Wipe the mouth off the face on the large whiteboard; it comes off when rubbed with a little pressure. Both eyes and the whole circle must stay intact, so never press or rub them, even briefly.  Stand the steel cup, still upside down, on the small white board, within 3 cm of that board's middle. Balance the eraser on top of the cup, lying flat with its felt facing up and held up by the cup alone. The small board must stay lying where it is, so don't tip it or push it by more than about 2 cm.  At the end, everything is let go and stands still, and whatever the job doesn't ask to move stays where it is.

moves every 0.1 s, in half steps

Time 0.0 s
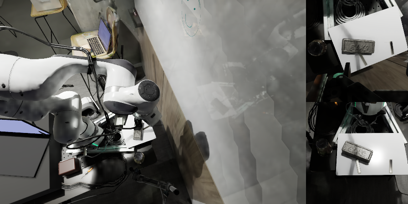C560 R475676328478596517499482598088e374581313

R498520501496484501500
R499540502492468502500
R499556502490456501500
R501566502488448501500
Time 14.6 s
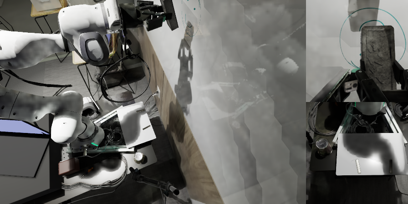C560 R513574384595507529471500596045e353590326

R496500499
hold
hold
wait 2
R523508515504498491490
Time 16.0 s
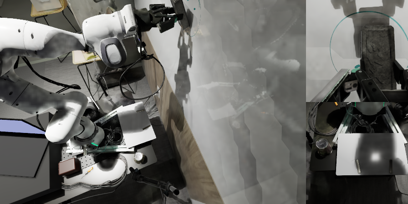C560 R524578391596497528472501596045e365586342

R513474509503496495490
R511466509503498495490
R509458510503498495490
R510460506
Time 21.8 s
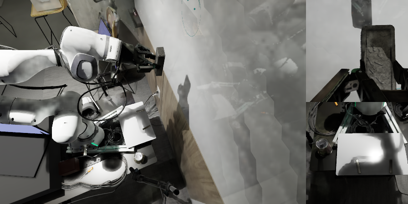C560 R505618364588546509492497600045e339602322

R484570473507518533490
R485572475506520531490
R484578473505522534490
R484580473504522532490
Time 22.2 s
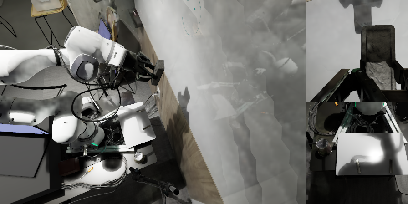C560 R502629359580560502500496600045e340601322

R488584472504526530490
R490588472502528529490
R491592467501530527490
R495570474501526520490
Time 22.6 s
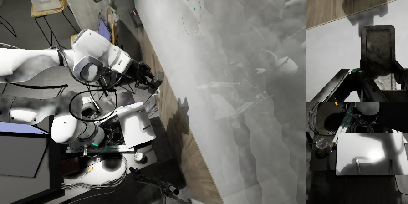C560 R500642355571570495509498600045e341600324

R495570472500528516490
R494574469500532516490
R491586465498536517490
R494570471497530513490
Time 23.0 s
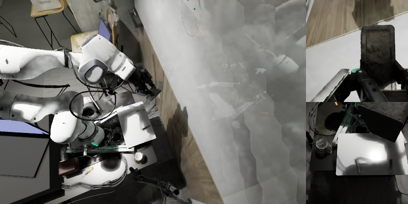C560 R499653351564575486520501598045e343599329

R494572471496532509490
R493576467496536507490
R490586463493540506490
R494566469495534503490
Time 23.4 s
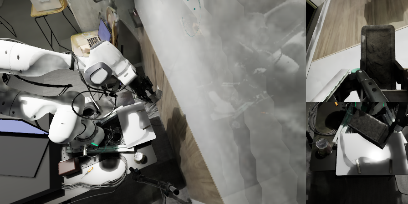C560 R498663347559577477531505595045e345598335

R496568468494536500490
R495570466492538494490
R497572466490538492490
R498580461486542487490
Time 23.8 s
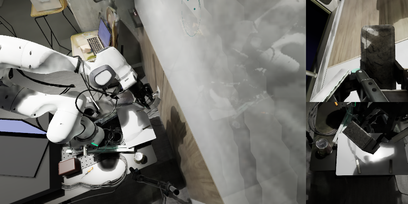C560 R496675343554575463547510588045e347599345

R499582459485546483490
R501564466488538487490
R502566468487538483490
R500570469484542479490
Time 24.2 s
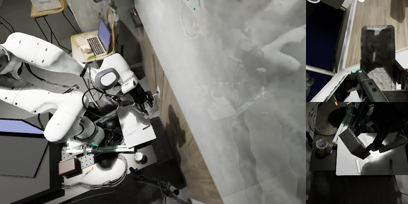C560 R494686338551568448562512577045e351602358

R499582467481546476490
R501586465479548475490
R503584466478550473490
R503580466478552471490
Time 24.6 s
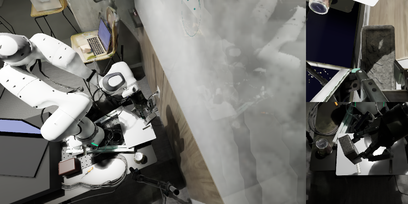C560 R493699333545557431578512561045e358608373

R501580465478552471490e581578617
R500578469478550473490e579584607
R500560477484540478490
R502554485489530482490
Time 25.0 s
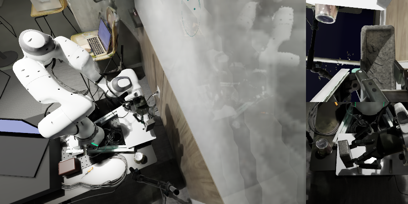C560 R492710328536545418589508544045e367617386

R502548491492522488490
R498548494495520489490
R497544497495518491490
R499540496495516491490
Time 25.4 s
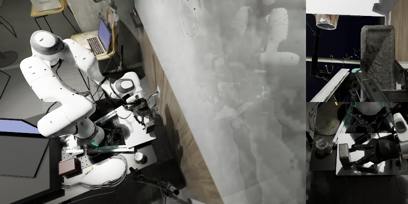C560 R492716327533542415592506539045e372622391

R499536496498514492490
R499534496498514492490
R497532497498514494490
R497532497498512494490
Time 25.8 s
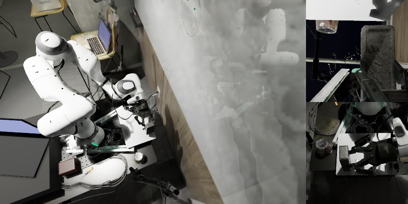C560 R493719327532540414593506537045e374625393

R497532497498512494490
R495526497498512494490
R495522497498512494490
R496518499498510494490
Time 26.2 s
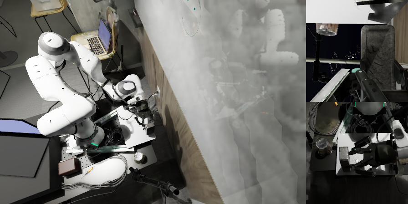C560 R493720327531539414593505536045e375626394

R496516499501510496490
R496516499501510496490
R496516499501510496490
R498514499499508496490
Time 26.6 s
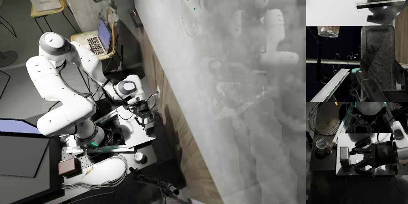C560 R492722327530539413594504534045e375627395

R499508498
hold
hold
hold
